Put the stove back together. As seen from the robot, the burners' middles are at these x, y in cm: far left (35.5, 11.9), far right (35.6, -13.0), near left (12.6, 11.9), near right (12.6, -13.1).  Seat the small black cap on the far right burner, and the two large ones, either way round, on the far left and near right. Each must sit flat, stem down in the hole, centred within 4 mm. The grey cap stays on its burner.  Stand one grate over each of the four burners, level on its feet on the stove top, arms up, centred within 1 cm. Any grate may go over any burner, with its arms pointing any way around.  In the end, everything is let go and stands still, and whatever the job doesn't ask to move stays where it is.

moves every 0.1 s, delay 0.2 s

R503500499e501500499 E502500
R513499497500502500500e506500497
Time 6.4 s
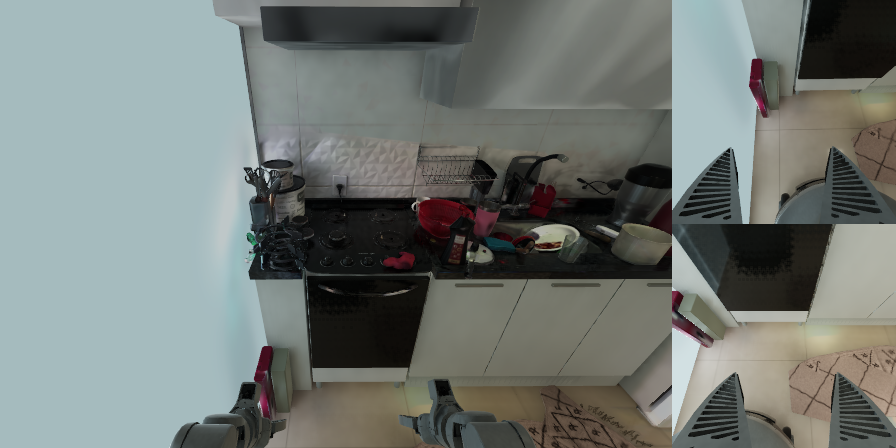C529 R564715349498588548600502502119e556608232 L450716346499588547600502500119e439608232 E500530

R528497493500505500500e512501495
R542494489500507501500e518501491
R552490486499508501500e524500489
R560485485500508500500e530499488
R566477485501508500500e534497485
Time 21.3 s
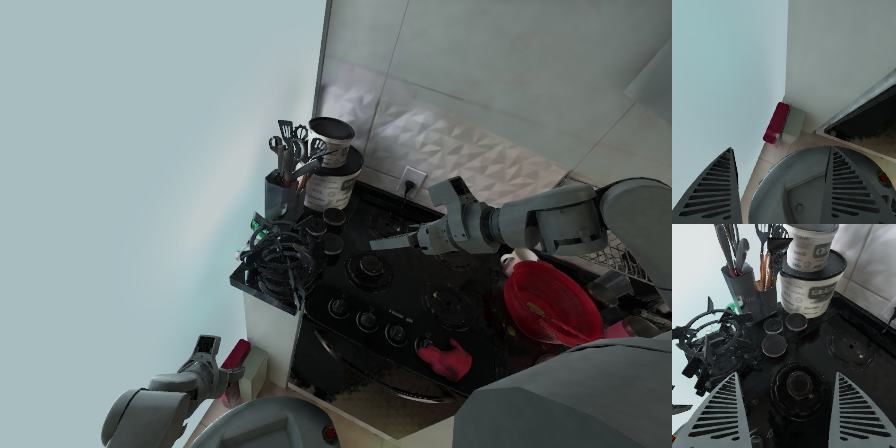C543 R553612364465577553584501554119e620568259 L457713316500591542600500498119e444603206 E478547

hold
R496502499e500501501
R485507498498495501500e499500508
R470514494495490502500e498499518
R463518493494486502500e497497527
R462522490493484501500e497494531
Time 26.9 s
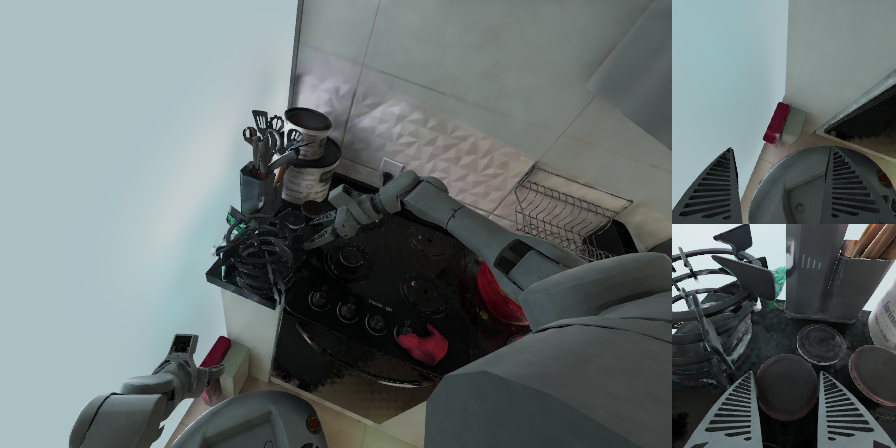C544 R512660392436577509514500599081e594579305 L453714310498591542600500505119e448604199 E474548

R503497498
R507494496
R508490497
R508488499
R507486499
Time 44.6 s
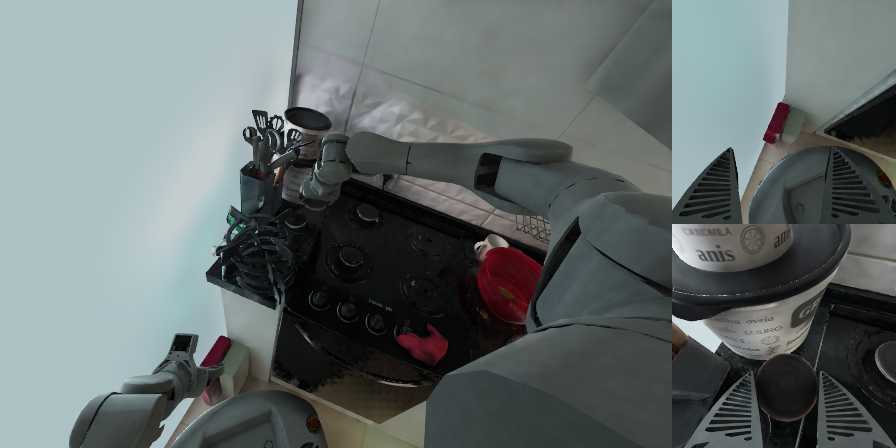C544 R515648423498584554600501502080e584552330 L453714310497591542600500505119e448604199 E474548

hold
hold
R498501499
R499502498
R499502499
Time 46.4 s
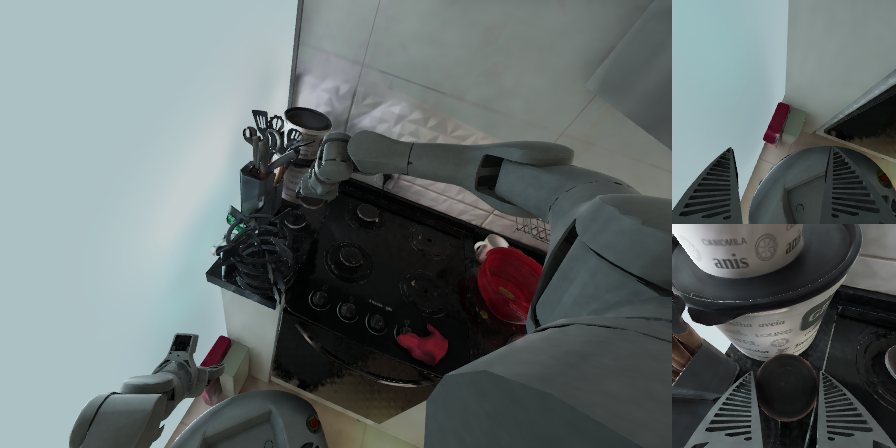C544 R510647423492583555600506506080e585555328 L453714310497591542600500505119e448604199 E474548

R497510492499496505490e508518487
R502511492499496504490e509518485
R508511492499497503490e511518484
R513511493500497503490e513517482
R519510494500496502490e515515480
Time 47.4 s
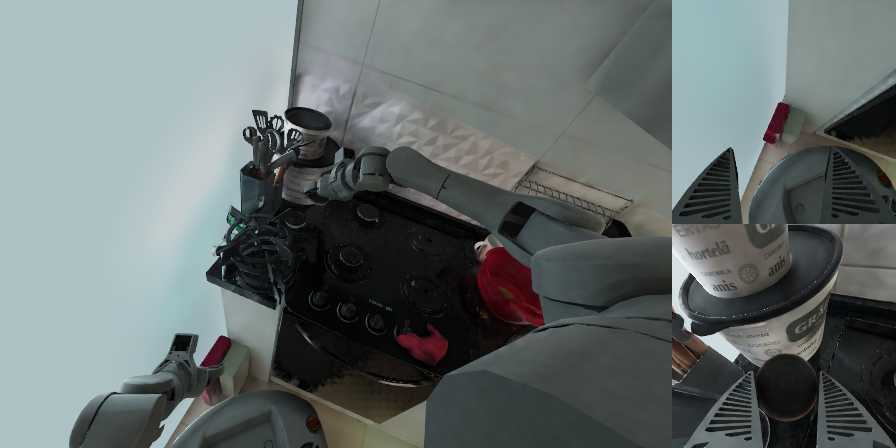C544 R520643425474576559597518518080e597567313 L453714310497591542600500505119e448604199 E474548

R550504491501497494490e520500477
R551503490501497493490e520498478
R550502489501497492490e519495479
R549500488500496492490e517493481
R547498488500496491490e516492483
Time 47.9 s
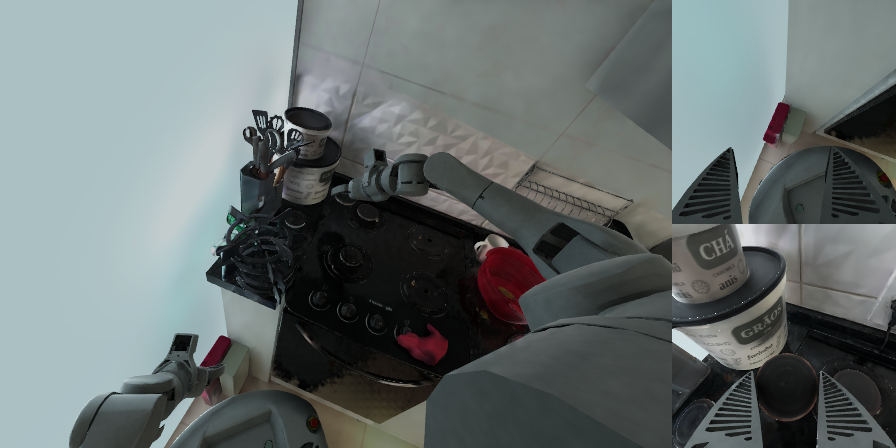C544 R543638426478574564597509523080e606567303 L453714310497591542600500505119e448604199 E474548

R545499487500497490490e515491485
R539498487499497491490e513490487
R535496489499497492490e511489489
R531495490499497492490e510490490
R527496490499497492490e508491492
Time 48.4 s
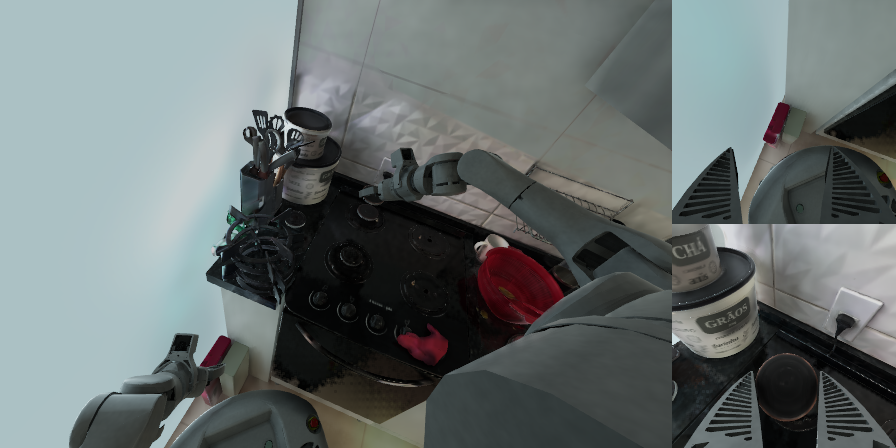C544 R563631425485574565596495529080e612562297 L453714310497591542600500505119e448604199 E474548

R522496491499497494490e507492493
R517498492499498495490e505493494
R513501493499499496490e504495496
R508501495499499497490e502497498
R504502497e501499499
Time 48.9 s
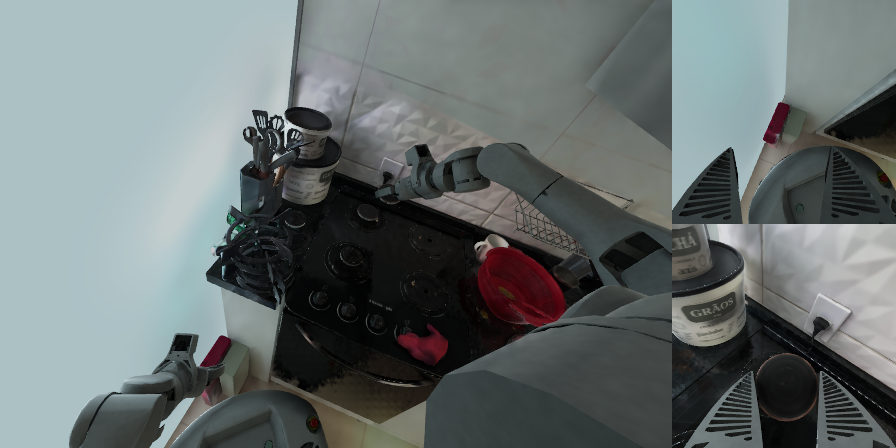C544 R573627422489575565594486532080e615559294 L453714310497591542600500505119e448604199 E474548

R502501498
hold
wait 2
R498505495499499501490e500503497
R492516483497497503490e501510489
R488531465495495505490e503518478
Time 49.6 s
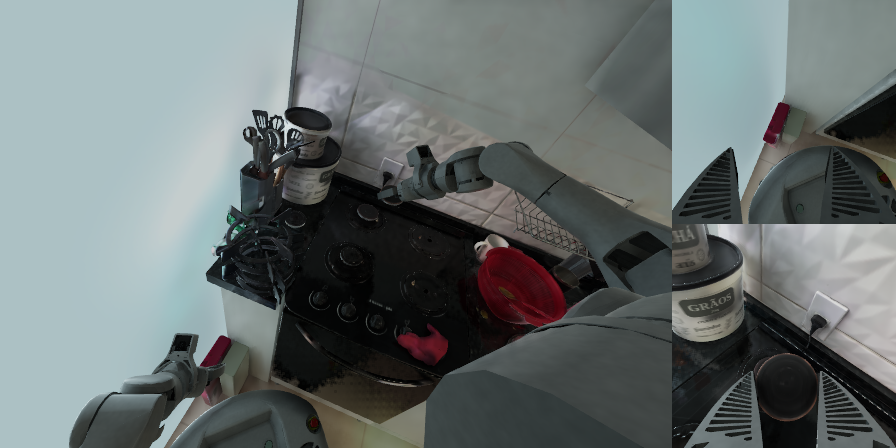C544 R573627422489576565593485533080e616560292 L453714310497591542600500505119e448604199 E474548

R491543447492494506490e504524465
R501552431489494506490e506525453
R517553419488496505490e507522442
R536549410488499504490e508515432
R553544403487501501490e508505426
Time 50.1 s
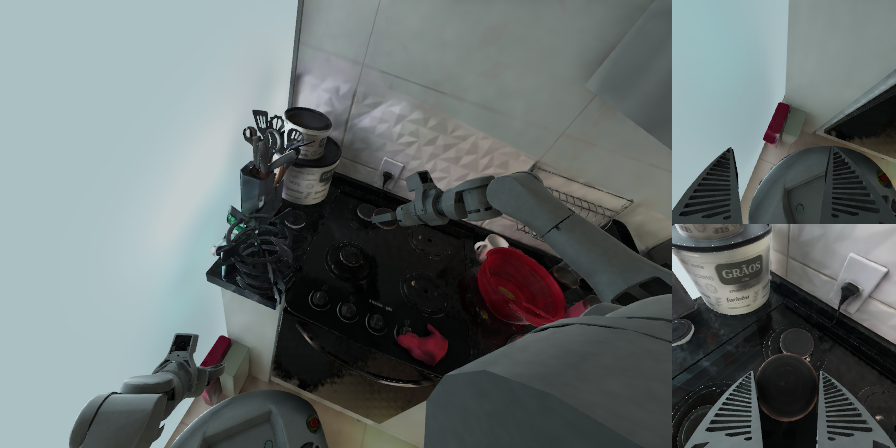C544 R572642398476580555590497544080e618567275 L453714310497591542600500505119e448604199 E474548

R567535402487504498490e507495427
R572524405487505495490e505486432
R569515415488505494490e503482442
R556508431491505495490e501482455
R535504455494504496490e500487471
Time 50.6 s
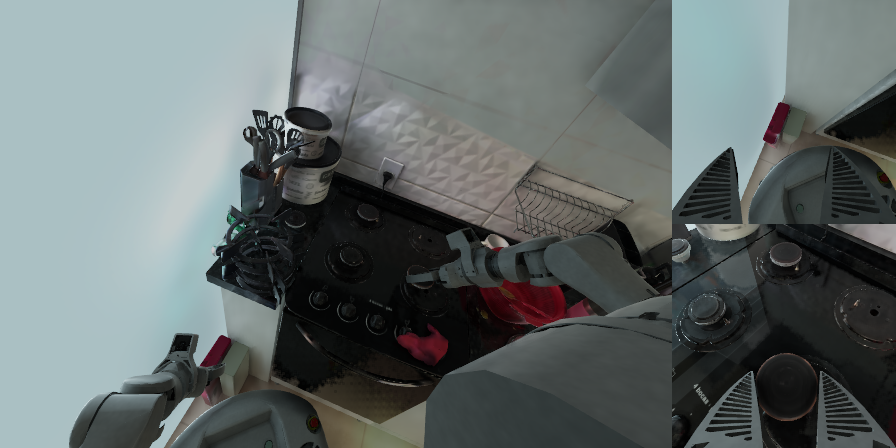C544 R604654356482590540592501540080e621567246 L453714310498591542600500505119e448604199 E474548

R514503478497502498490e500494488
R503501493
R502500498
hold
hold
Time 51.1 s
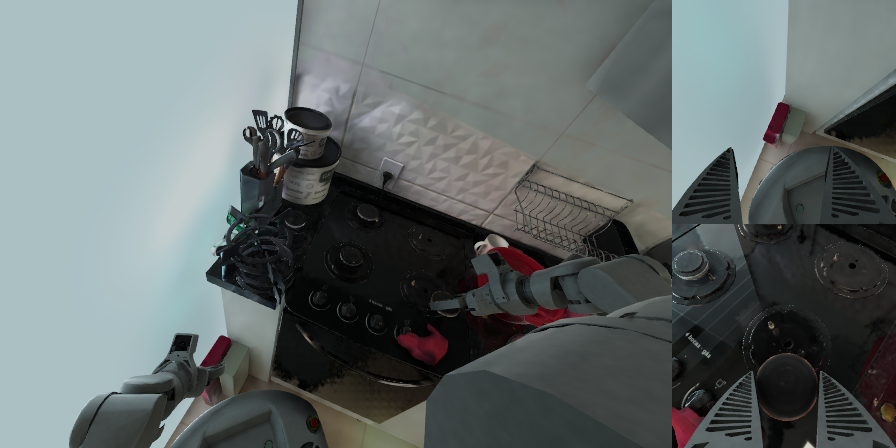C544 R612655345486592536593500536080e621563237 L453714310498591542600500505119e448604199 E474548

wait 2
R498501506
R496502512
R494502515
R493502515
R494502513e504498515
R494502513e505496515
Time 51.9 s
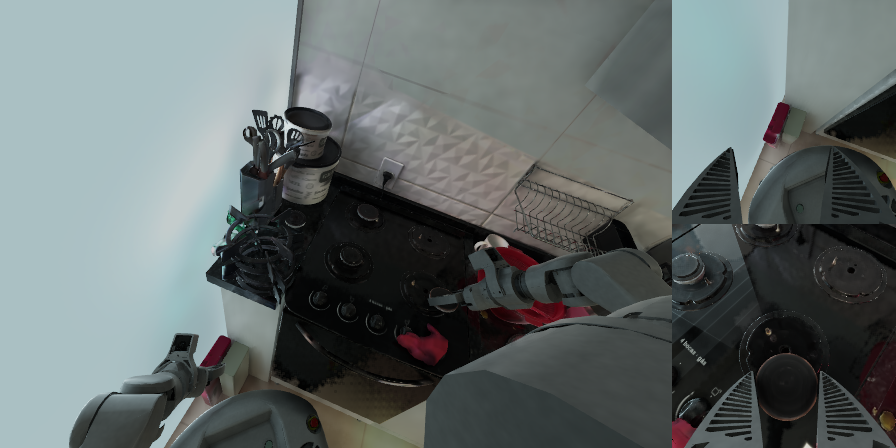C544 R611655350486592537593499536080e622564241 L453714310498591542600500505119e448604199 E474548

R495503513
R494503512
R493502513
R494502511
R496501509e503495511
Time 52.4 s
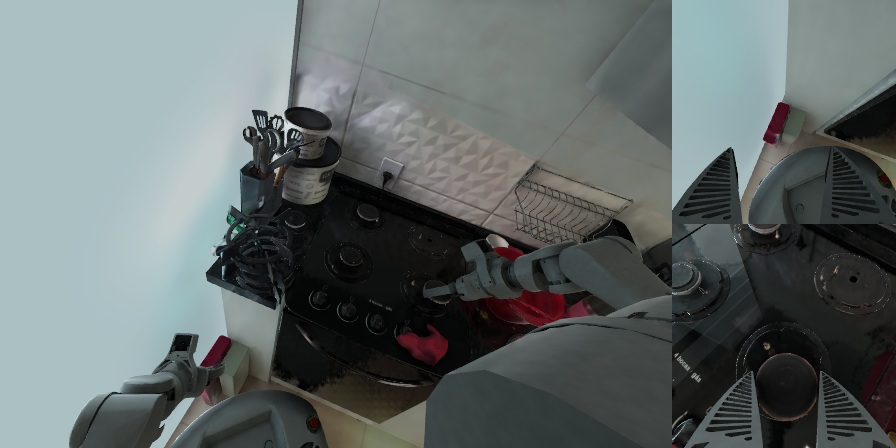C544 R609656356486592537593499536080e623564247 L453714310498591542600500505119e448604199 E474548

R496503507e504494510
R497505506
R496506505
R496503506
R497503505
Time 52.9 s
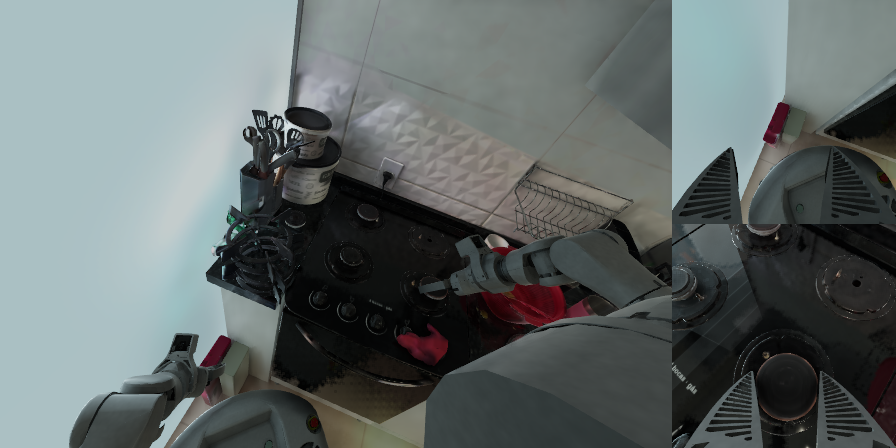C544 R608658359487592536593499536080e623563251 L453714310498591542600500505119e448604199 E474548

R497505503
R498505501e502496504
R499505500e503495504
R500505500
R501504500
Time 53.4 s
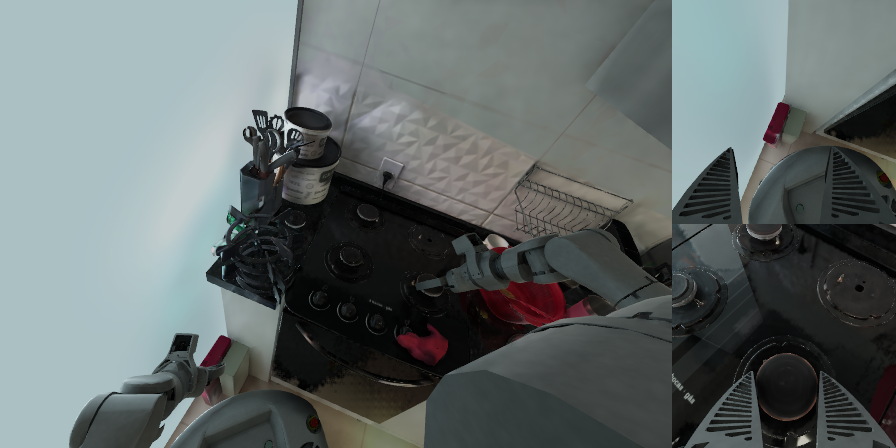C544 R606659361486592537593500536080e624563253 L453714310498591542600500505119e448604199 E474548

R501504500
R500504501
R500502502
R500502502
R500502502
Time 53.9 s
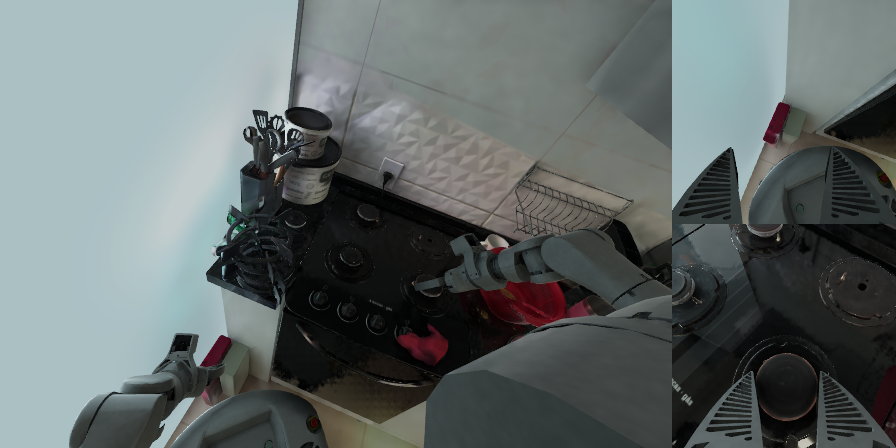C544 R606660362486592537593500536080e624563254 L453714310498591542600500505119e448604199 E474548

R499502503
R500501502502499501490
R501501501504499502490e501497488
R501501499505500502490
R503502498505501501490
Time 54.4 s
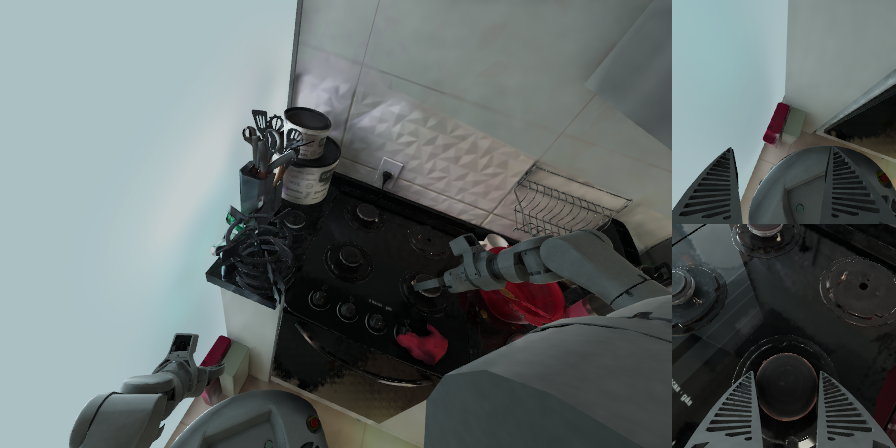C544 R606660362484591538593501537080e624563252 L453714310498591542600500505119e448604199 E474548

R503501498505501501490
R502501498504500501490
R502501498505500501490
R502502498505500502490
R502502498505500502490
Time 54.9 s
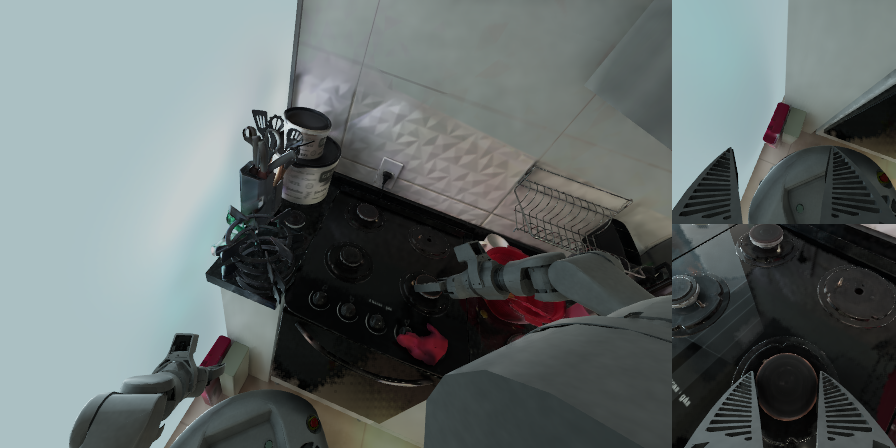C544 R606660361482587546593500537080e623563245 L453714310497591542600500505119e448604199 E474548

R502501498504500501490
R501501499
R501502499
R501502499
hold
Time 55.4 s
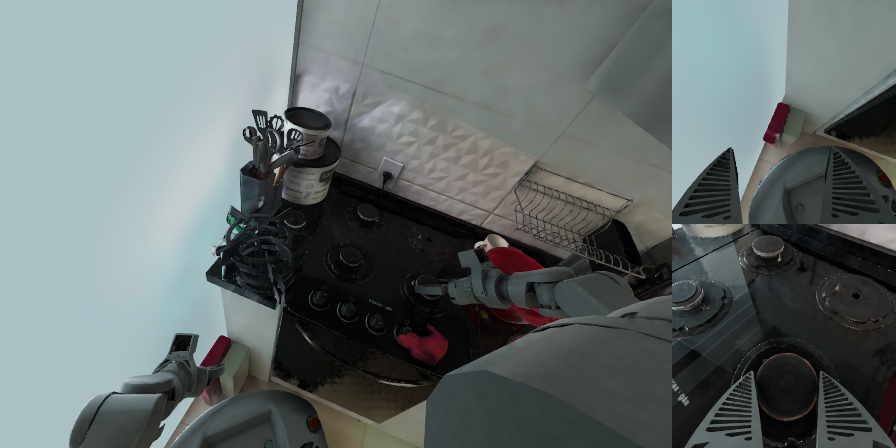C544 R606660361480584550593500537080e622563239 L453714310497591542600500505119e448604199 E474548

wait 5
R501502499
R501502499500500500514
R500501500500500500514
R500501499500501500512
R499501499
R497501499
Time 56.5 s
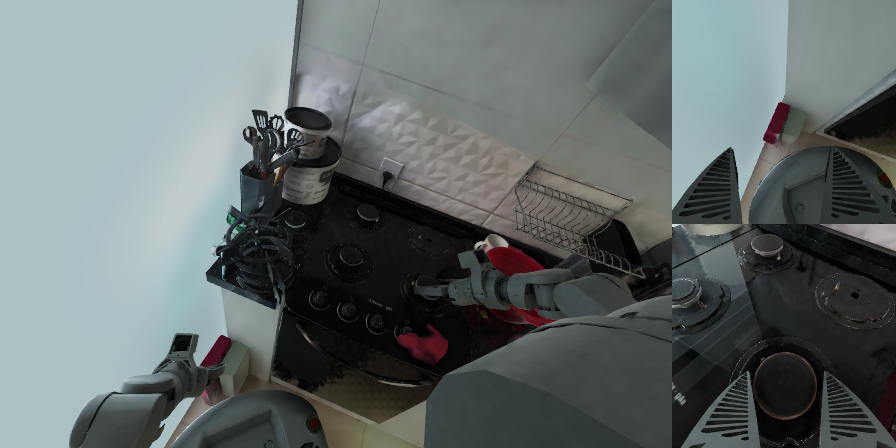C544 R608661361481584551593499537091e622563239 L453714310497591542600500505119e448604199 E474548

R497500500
R498500500
R499494499
R500488497
R503486495
R503488492
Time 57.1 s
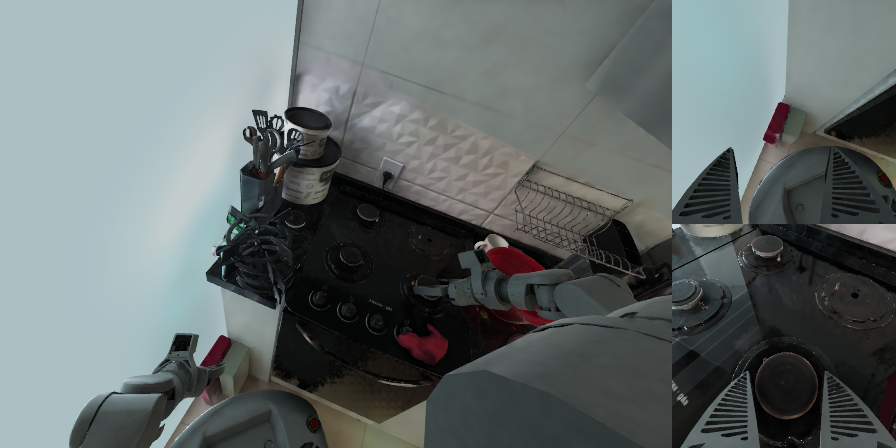C544 R607659361480584551593500537091e622563238 L453714310497591542600500505119e448604199 E474548

R503489493
R503489493499500500490
R503488494499500500490
R503488494499500500495
R502494495
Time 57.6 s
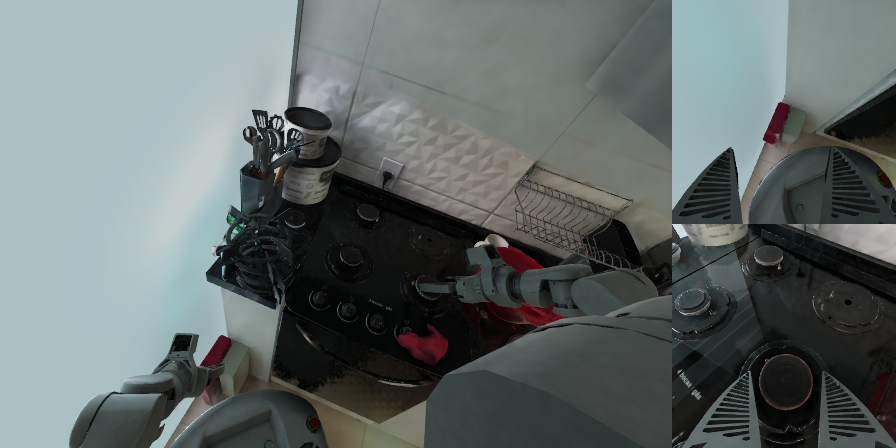C544 R608652359480584551593500537080e622560236 L453714310497591542600500505119e448604199 E474548

R501499497
hold
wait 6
R484500504501497501500e498505502
R442497513503491504500e494518509
R395490522506483507500e488533520
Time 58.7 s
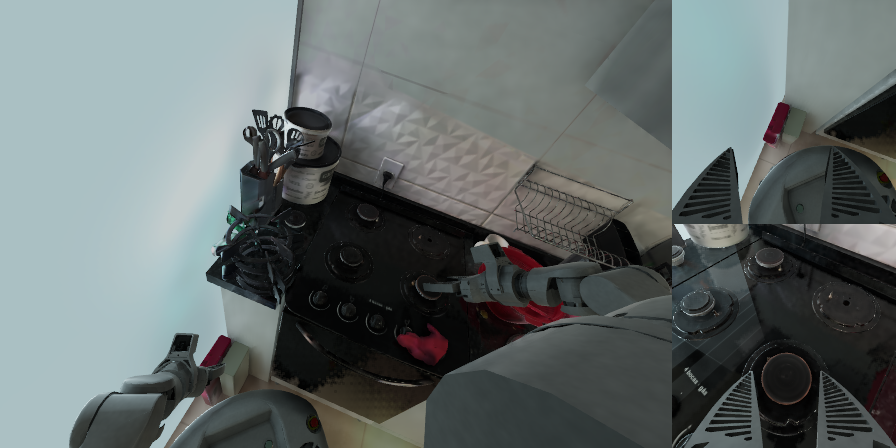C544 R606651358479584550593500538080e622561237 L453714310497591542600500505119e448604199 E474548

R373476529510479507500e485539528
R381467526511480507500e485535530
R421470519509487504500e489523523
R466483511504495502500e495510512
R492495506
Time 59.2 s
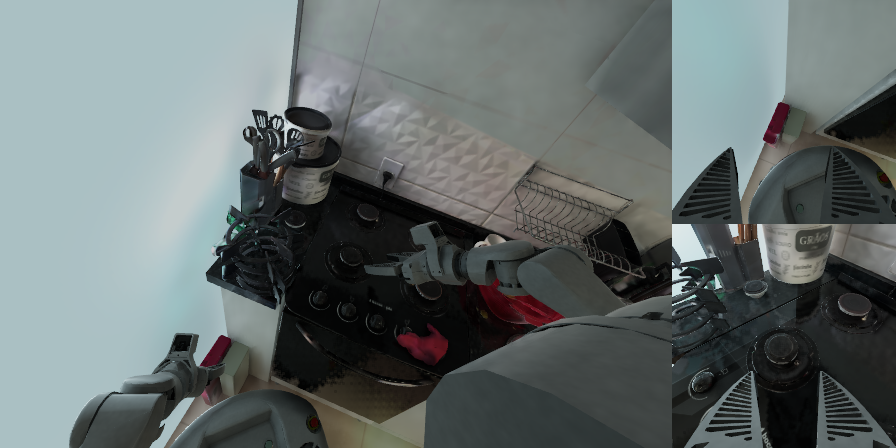C544 R555643365456575550577504563080e617572244 L453714310497591542600500505119e448604199 E474548

R499499502
hold
hold
R497502503e499502502
R494505508e495508506
R489509515501501502500e489516511
